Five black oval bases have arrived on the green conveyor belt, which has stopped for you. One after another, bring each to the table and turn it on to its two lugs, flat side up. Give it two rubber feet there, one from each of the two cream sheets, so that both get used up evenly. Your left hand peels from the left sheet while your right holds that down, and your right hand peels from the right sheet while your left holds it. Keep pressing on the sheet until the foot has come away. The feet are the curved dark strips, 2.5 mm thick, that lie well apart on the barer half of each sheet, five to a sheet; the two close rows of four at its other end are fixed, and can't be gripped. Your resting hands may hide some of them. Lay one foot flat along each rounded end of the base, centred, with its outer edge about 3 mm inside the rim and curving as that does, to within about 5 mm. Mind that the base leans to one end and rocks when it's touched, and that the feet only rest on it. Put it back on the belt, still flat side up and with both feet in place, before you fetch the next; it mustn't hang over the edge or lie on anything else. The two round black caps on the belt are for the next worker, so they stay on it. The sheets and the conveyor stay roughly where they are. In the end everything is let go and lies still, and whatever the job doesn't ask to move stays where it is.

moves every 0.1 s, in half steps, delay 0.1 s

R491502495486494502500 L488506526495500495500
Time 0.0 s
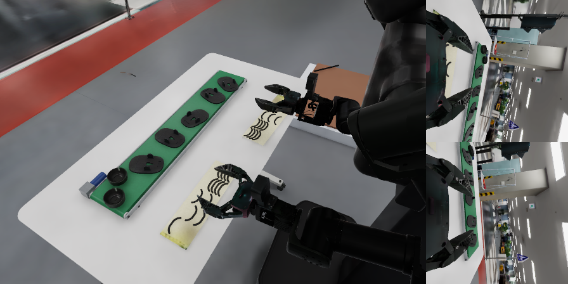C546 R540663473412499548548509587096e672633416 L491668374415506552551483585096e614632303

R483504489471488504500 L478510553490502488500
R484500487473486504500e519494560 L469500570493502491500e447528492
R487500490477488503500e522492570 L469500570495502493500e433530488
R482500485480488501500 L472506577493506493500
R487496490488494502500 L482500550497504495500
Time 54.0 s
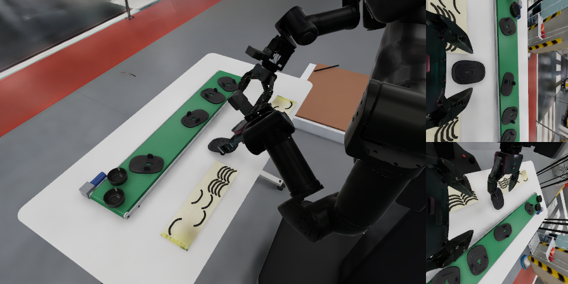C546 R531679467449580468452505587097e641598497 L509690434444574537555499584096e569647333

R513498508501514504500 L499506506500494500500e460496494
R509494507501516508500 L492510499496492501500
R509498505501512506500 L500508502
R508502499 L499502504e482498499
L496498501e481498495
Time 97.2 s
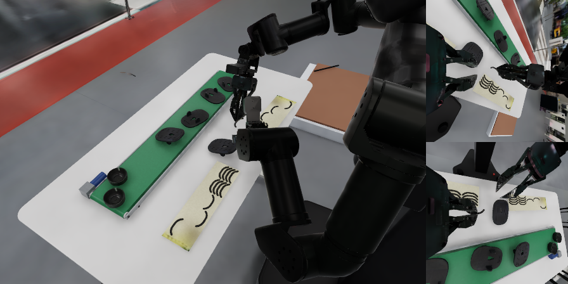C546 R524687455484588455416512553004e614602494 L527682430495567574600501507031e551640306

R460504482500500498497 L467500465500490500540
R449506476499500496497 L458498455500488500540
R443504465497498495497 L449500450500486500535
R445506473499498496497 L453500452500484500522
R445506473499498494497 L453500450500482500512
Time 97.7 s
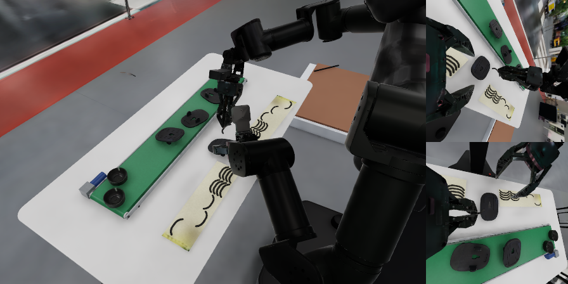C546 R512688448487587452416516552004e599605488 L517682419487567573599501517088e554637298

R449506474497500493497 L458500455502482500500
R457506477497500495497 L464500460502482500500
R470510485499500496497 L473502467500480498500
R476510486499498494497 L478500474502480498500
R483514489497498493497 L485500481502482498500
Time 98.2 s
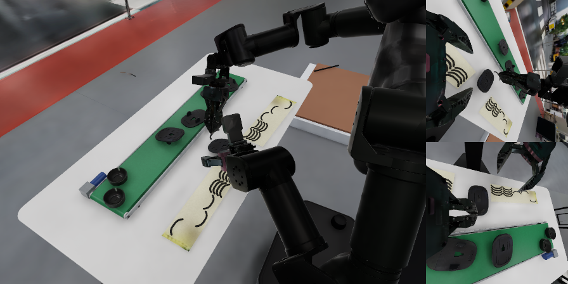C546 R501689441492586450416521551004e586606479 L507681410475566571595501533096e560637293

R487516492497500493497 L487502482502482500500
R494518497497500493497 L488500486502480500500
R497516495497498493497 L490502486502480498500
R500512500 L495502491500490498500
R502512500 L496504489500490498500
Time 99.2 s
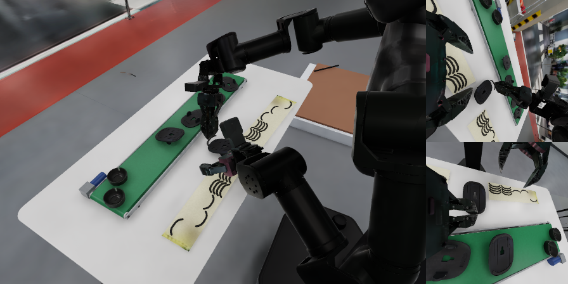C546 R499694439497585447417527549004e580607472 L501681405457564564583501556096e573641297

R506510499 L499502494
R504506501
R504506501
R504506501
R502504500
hold
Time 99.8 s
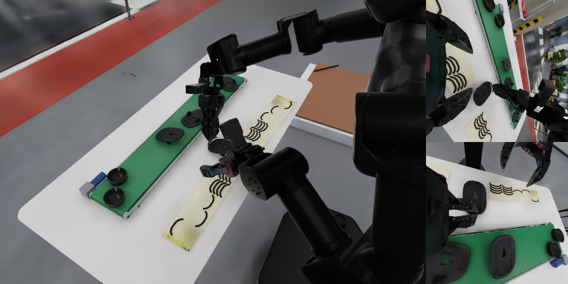C546 R500696439497585447417528549004e580607471 L501681404455564562581500559096e576642299

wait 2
R500504498 L502504510498496498500
R503508496 L507506523496492497500
R503510496 L511504536498492498500
R503508496500498500497 L511506536500494498500
R500504498500498500514 L511508534499494496500
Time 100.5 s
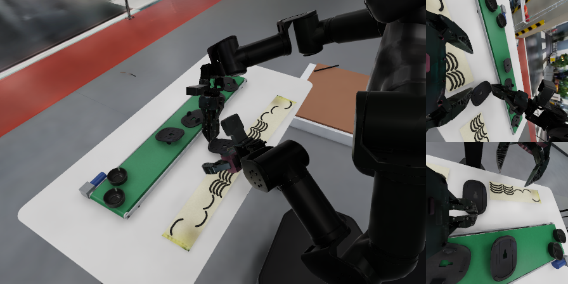C546 R500697439497585447417528549004e580608471 L501682407452565559578500563096e577644304

R500502498500498500513 L509508534499492496500
R501472504500500500511 L509502536498492498500e493508535
R503444509500500500505 L511506534498492498500e489506531
R518440527501506506500 L508504529498494498500
R537454538501510508500 L510504528500496498500
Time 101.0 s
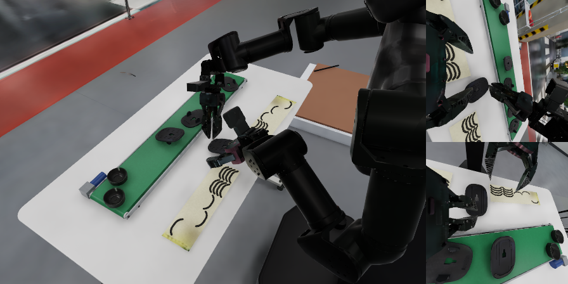C546 R501692440497585448417527549016e582606474 L503684415449568553572499570096e578646314

R554466545501514506500 L506504525498496498500
R533480521499508504500 L503502517e481502505
R533482521499506504500 L503500517500498500500e478500501
R546482531501510506500 L500504514498496502500
R556480547501514506500 L509506524498496498500
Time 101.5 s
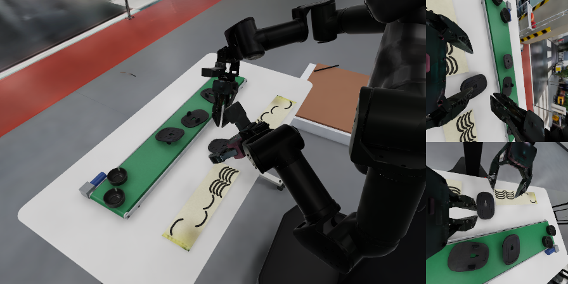C546 R510686447489585449420523555016e596605486 L504684419448569551569499572096e576647318

R557480539501518508540 L508504529500494498500
R555480539500520510540 L507506531498492498500e484502524
R551482534500520510540 L511506534499492496500e478502525
R542486531502520510540 L505506533498492500500
R533488521503520509540 L507506531498492498500
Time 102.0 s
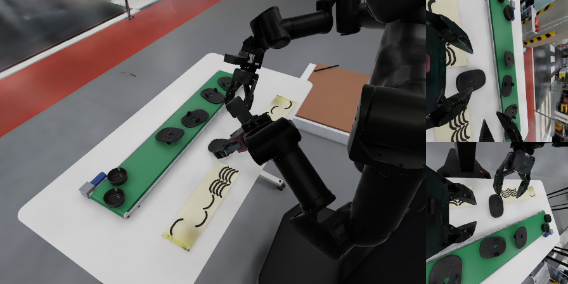C546 R523681459471584454430515570060e620602495 L506686425446571545563499577096e575647326

R530490519501520508531 L512508530499494496500
R524490514500520510518 L505506523498492498500e481500517
R522494514502520510508 L505506521498492498500e474500510
R519494509502520510500e551498498 L502508516496494499500
R517496509501520508500e547498497 L503508517498492498500
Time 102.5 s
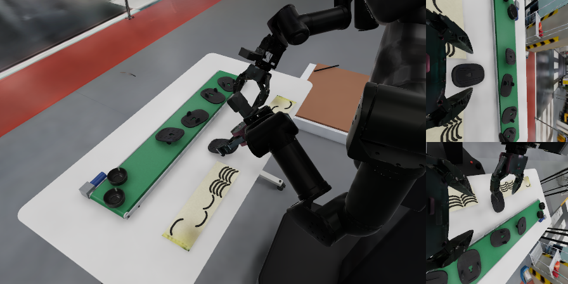C546 R529679464456582463444507583097e635599497 L508688431444573539557499582096e574647332

R516496504499518508500 L505508517498492498500
R513496506501518508500 L502508514498494498500
R512498504501512506500 L502506512
R512498504501512506500 L499508506500494500500
R511494508501516508500 L501512504498492500500e474498498
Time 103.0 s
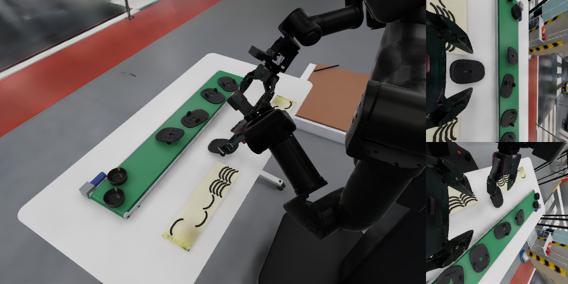C546 R531678466444578472457502590097e644597497 L508690433443574535552499586096e572647335

R512498504501512504500 L503510505e466498495
R508500499 L496504501
R503498496
hold
hold
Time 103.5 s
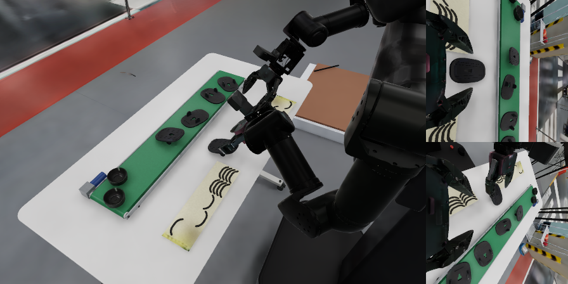C546 R533678467441577476463500593097e647595497 L509691434442575533549500587096e568646335

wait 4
L496510501
L491518505
L493520505
L495516503e459496488
L498516502500502498500e452494483
L492514499
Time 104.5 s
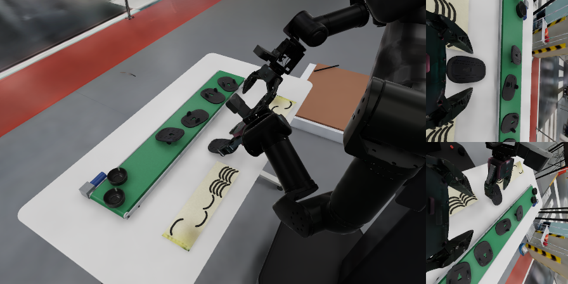C546 R533677467441577476463500593097e647595497 L507695435443575533549499587096e564646334

L500512502
L504514501e477496490
L504516499e472494486
L503516496
L504508501
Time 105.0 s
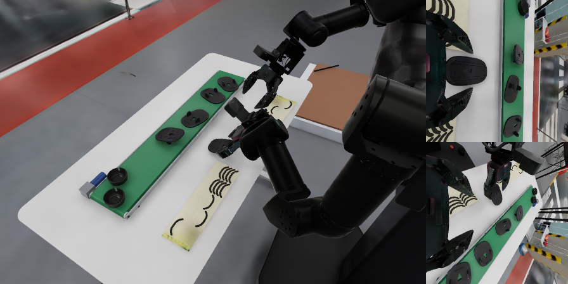C546 R533677467441577476463500593097e647595497 L507699434443575533550499587096e558645331

L502502500500502500489
L502500500500502500489e477494492
L502500500500502500487e471492493
L498500502500500502492
L500500502500500500492
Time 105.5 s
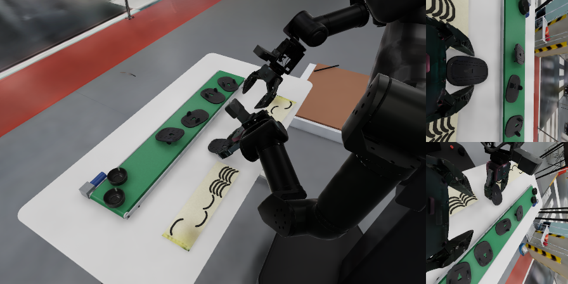C546 R533677467441577476463500593097e647595497 L507700434443575533550500586084e555644330

L504502501500500498495
L502500500500500500488e477492494
L500500500500500500489e473492494
L496500499500500502490
L498500498500500500490
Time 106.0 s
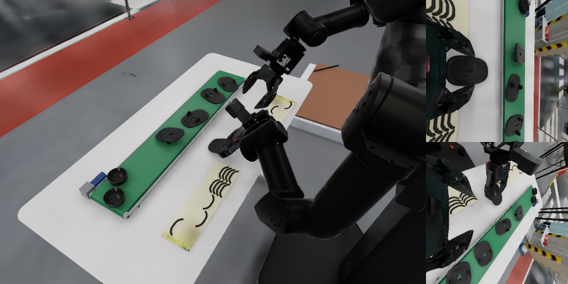C546 R533677467441577476463500593097e647595497 L508700435443575534550499586080e552643329

hold
hold
hold
hold
hold
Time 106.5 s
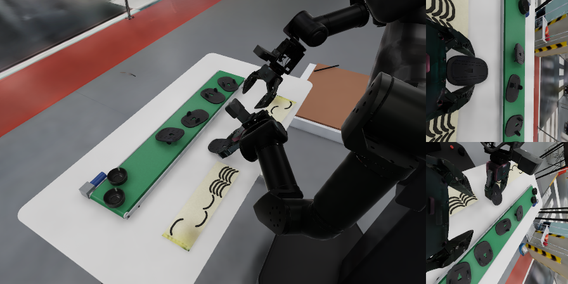C546 R533677467441577476463500593097e647595497 L508700434444575534551499586080e552643329

L498492500501500504490
L498482500503500507490
L500468502506500511490
L500462502510500516490
R482500501500496500500 L494452501513500520490
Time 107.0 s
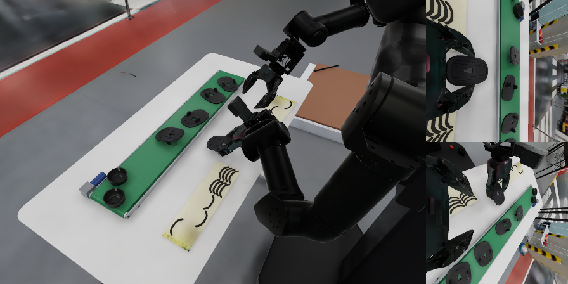C546 R533677467441577476463500593097e647595497 L506695434438570536550500587080e551643327

R465502501500494502500 L486442498513502522490
R453498503499494504500 L473446494511502518490e480492471
R455502503500494502500 L463454490510502514490
R453500505500494500500 L446464486505500507490
R453500503500494500500 L438472484
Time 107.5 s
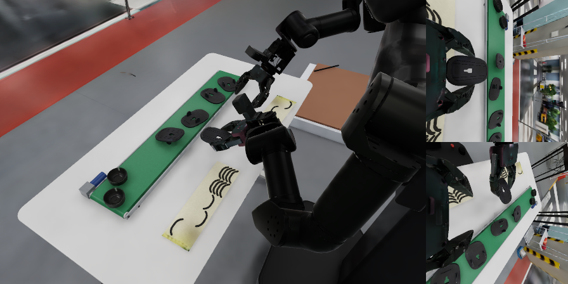C546 R525678467442577473458501591097e641601496 L500683432429557542551500586080e549642320

R455498505500494502500 L426480483
R461500504 L424490480
R469500505500496502500 L438496480
R471498502 L436496480
R471500504500496500500 L434498482
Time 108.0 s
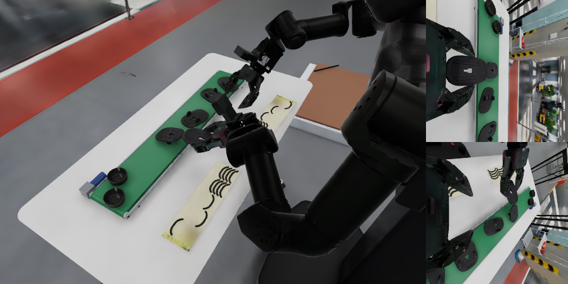C546 R516679468443576469454501589097e632605495 L484681428429556542550499586080e542638317

R469500501500494500500 L425496476
R467500505 L427496477
R467500503500496502500 L424496478
R467500501 L424496478
R467500503500496502500 L427496477
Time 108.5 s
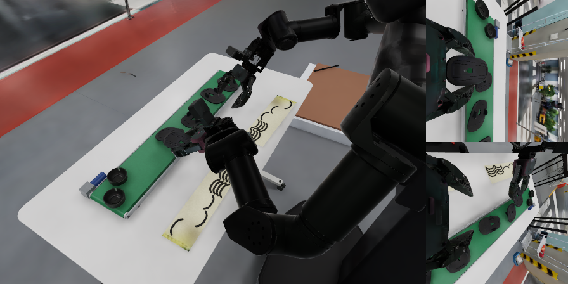C546 R509679468444576467450501587097e626607494 L467681423429556542551499586080e535634314

R465498503500494502500 L427498477
R469500503 L438498480
R465500503502496500500 L438496480
R459500502500492500500 L436498482
R453498503500492502500 L437504478497500495490
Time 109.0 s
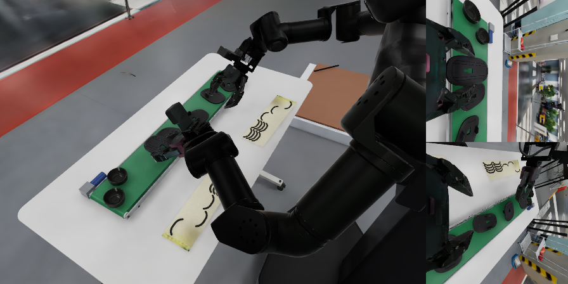C546 R503680469445576465447501585097e619608492 L453681419429556542551499586080e531631314

R452500507500494502500 L448512482494500487490
R455502503500494502500 L462520486490500484490e479488529
R455502503502494502500 L471524491490500484490e482490536
R463502502500494500500 L488526500493500483490
R467502503500494500500 L494520501492500485490
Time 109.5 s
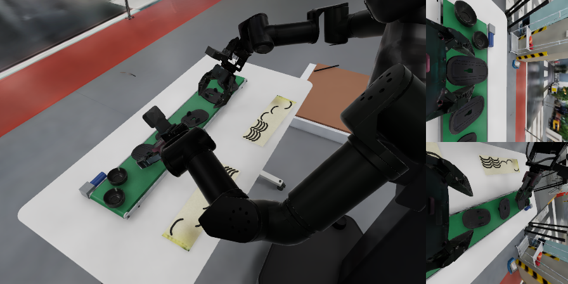C546 R492680469447575460441501581097e608609489 L442687414437568538551500586080e525627319

R473504506502494502500 L499514506494500487490
R477504503500494502500 L499512504496500489490
R481506503500494500500 L500510502497500493490
R481506503500492500500 L499508504
R488504500 L503506507
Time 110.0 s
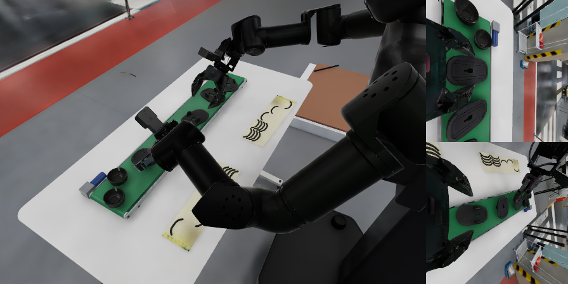C546 R486682469449575457436501577097e601609486 L441691413443575534551500586080e522624324

R491506503502498500500 L503506505
R491508503502496502500 L501508504
R492506501 L503508505
R496510501500496500500 L505506505500500498517
R496512499500494500500 L505502505500500498517
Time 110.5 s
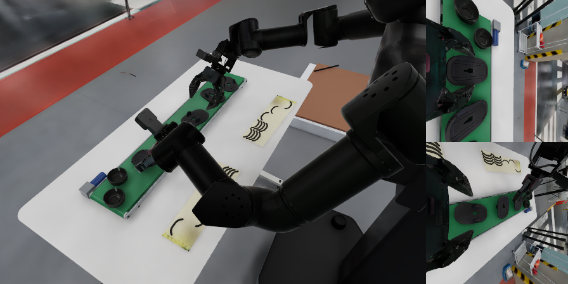C546 R485684469450574455434501575097e598609484 L441693414443575534551500586080e522625325

R498510500 L504500503500500498514
R498504502 L502500502500500498507
hold
hold
hold
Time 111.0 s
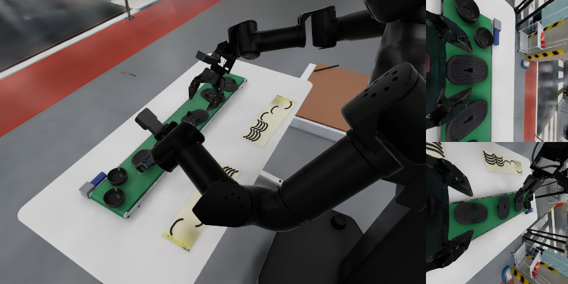C546 R484685469451574454432501574097e596609483 L441693414444576534550499586096e522624325

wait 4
R497508495500498500482 L496478499
R493516491500498500482 L494456497
R491518491500500500485 L489446494
R493518493500500500493 L491456493
R495518493 L499468492
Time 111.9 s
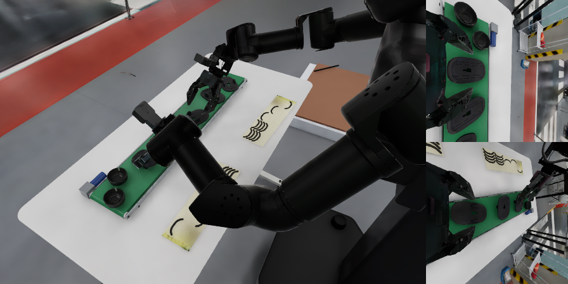C546 R483687468451574454431500573080e594610482 L441687414444576534551499586096e520623324

R497518493 L502472490
R497516493 L503480490
R497516493 L508488489
R499512496 L505496491
R499512496 L505500491
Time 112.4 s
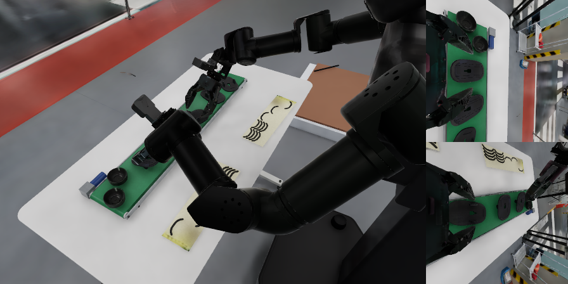C546 R481690467451574454431500573079e592611479 L442680413444576534551499586096e520622322

R499512496 L510500489
R499512496 L510500489
R500508498500502500469 L510500489
R502506500500502500469 L512500488
R502504498500500500475 L510502489
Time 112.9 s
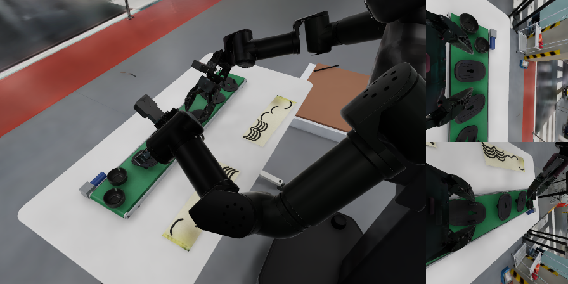C546 R480692466451574454432500573067e591612478 L444679411444576534551499586096e521623320

R502502500500500500489 L503502492
R502502500500500498489 L501502494
R502502500498500498489 L499502494
L499502496
L499504496
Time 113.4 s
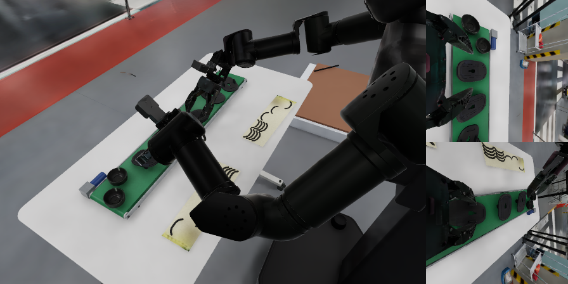C546 R480692466451574454432501573061e590612478 L445679411444576534551499586096e521623319

L501504496
L501502496
hold
hold
hold
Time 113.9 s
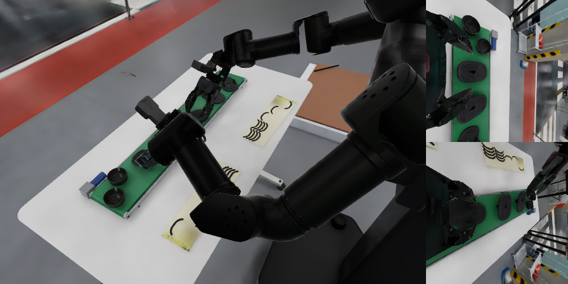C546 R480692466452574454432501573061e590612478 L445679410444576534550499586096e522624318

R500486500 L517496507509502493500
R500472500 L537490512520502487500
R498458500488508500490 L541488510524502486500
R494450499474516500490 L543488511524502486500
R496452499468518499490 L543488511523502483500
R500458498468518499490 L543488511523502483500
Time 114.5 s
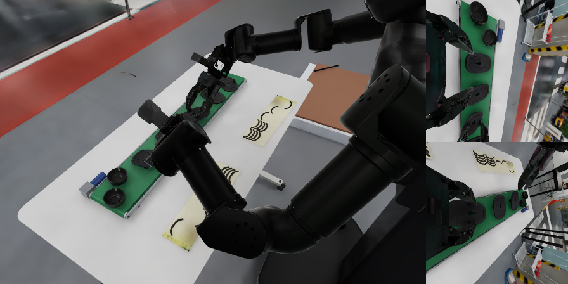C546 R481685465450569449438512577061e593611480 L454677413454575548551478583096e525626312

R501460494468520497490 L539486510524502486500
R503460490468518497490 L541488510525502484500
R504460484470518499490 L541490508523500483500
R506464485470520499490 L541488510523500483500
R512470477468518497490 L543490511523502483500
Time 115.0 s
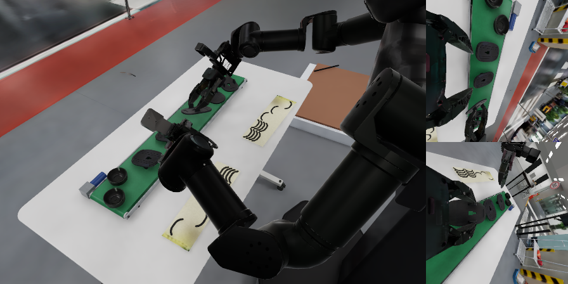C546 R482676462442555440452537580061e598613482 L466674416466569564547453575096e530628306

R512472474468518497490 L541488508524502486500
R514478474470518499490 L541488508523502485500
R516482472468518499490 L543490509523502483500
R517488470468518497490 L541488510525500484500
R517488470468518497490 L541490508523500483500
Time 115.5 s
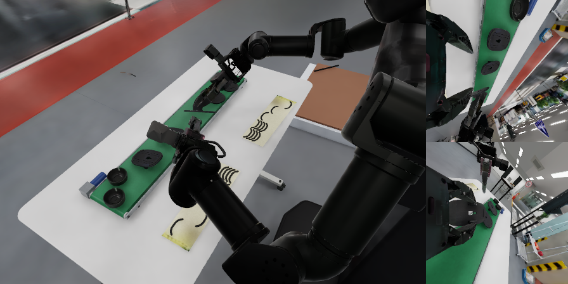C546 R485671456434540437466559573061e606618481 L476670419476558578542434563096e536630301

R517488470468518497490 L543490513523502483500
R519490470468520497490 L540488516525502484500
R517490470468520497490e548542467 L538492518523502483500
R517490468468518497490 L533494519523502483500
R514488472468520499490 L527494520523500483500e524518512
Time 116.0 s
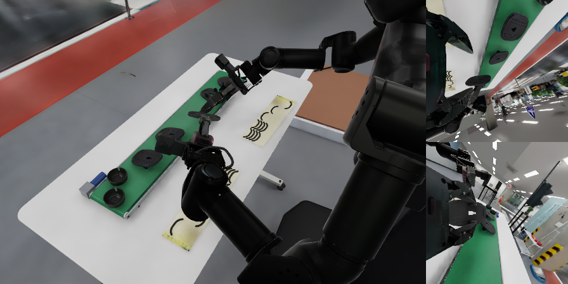C546 R490669447423524440481581556061e617628475 L487667423486542590531416544096e543633298

R514490476468520499490 L522498517523500481500e522518516
R511492479468520497490 L518498515525502482500
R508490485468520497490 L512500512523502483500
R508490487468520499490 L510502512523502483500
R508492487468520497490 L510502516523502481500
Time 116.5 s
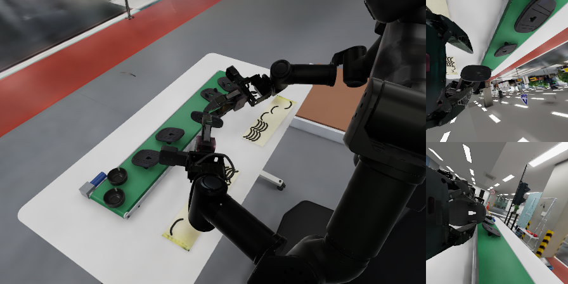C546 R492668442415512449491593535061e626636467 L492666427492525596519405526096e547636301

R505496493482512499490 L504502511512500490500
R503492496484510500490 L504500511511500492500
R502488498476514498490 L506496513518502489500
R503492492480512499490 L506502511514502488500
R505496493480514499490 L504500511514502490500
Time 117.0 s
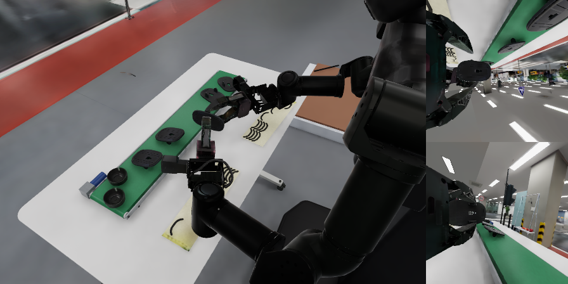C546 R494667439409503459498599513061e632641457 L494666429496509599507401510096e547638305

R503490496476516498490 L506496515520502487500
R505494493480512499490 L506502513514502490500
R502494500492506501490 L503504507505500495500
R499492506 L499498504
R497492508 L500496502
